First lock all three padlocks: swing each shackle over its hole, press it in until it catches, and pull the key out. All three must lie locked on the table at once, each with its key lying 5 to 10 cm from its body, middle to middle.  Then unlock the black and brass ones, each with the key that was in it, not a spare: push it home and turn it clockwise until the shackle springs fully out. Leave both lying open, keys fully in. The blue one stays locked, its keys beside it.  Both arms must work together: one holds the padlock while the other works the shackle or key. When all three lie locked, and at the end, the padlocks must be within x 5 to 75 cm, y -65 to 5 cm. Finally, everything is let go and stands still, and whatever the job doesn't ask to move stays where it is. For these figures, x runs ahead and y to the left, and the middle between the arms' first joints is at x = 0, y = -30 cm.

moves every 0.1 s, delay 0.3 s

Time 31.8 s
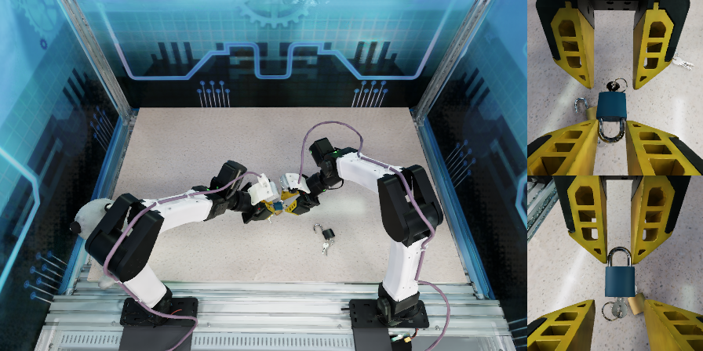C556 R509713364426564479475503597036 L501712363577562518524497403020

R497503498497500502500
R497504498497500502500
R498504498497500502500
R499505499
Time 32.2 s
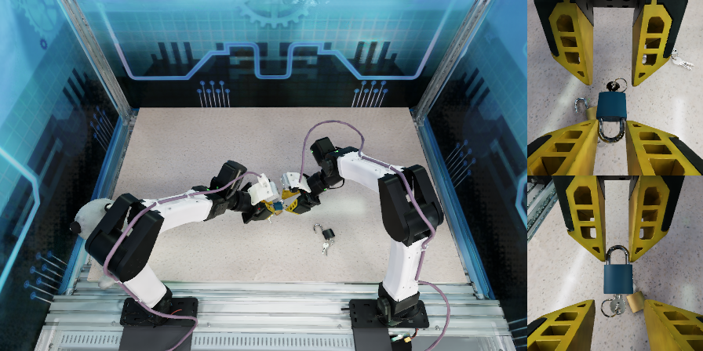C556 R509712364426564479476503597036 L501712363577562518524497403020

R499505499
R500504500
R500502500
hold
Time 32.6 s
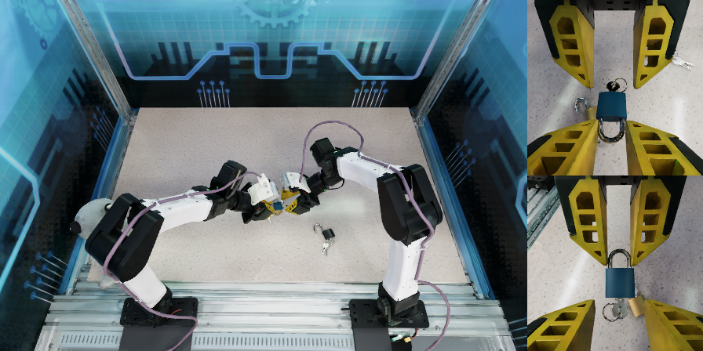C556 R508712363425562478475505597036 L501712363577562518524497403020

hold
hold
hold
R501502499
R501502499
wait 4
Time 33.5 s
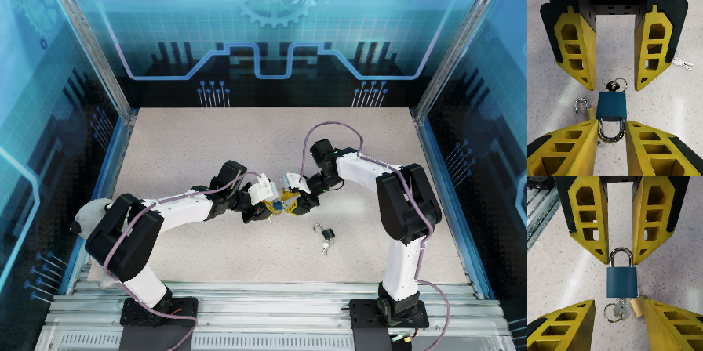C556 R508713363425562477475505597036 L501712363577562518524497403020

R500500500500500499495
R500500500500500499495
R500500500500500499494
R500500501500500500494
R500500501500500500494
R500500501501500500494
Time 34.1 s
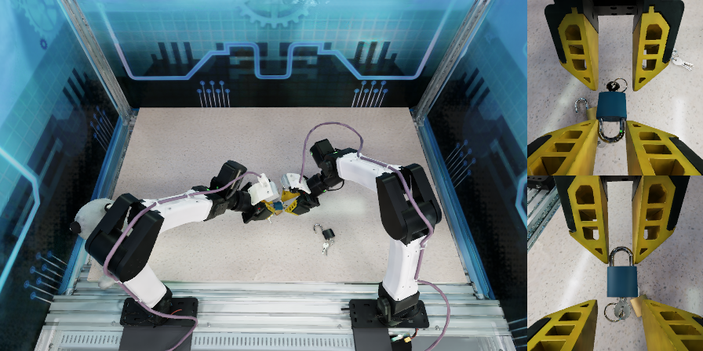C556 R508713363425562477475506597032 L501712363577562518524497403020

R500500501501500500494
R500500501501500500494
R500500500500500499494
R500500500500500499494
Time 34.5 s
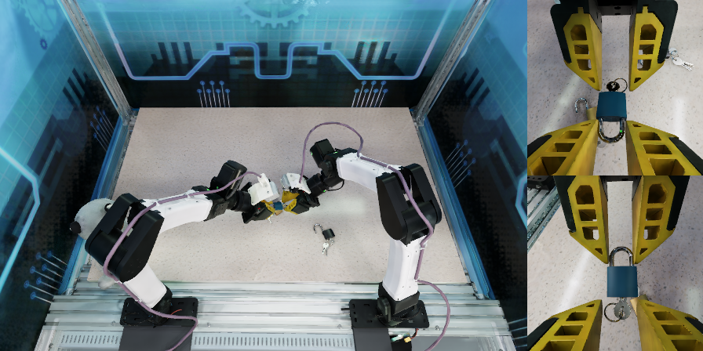C556 R508713363425562477475506597024 L501712363577562518524497403020

R500500500500500499495
R500500501501500500495
R507504504501500498507
R515509506501501496500
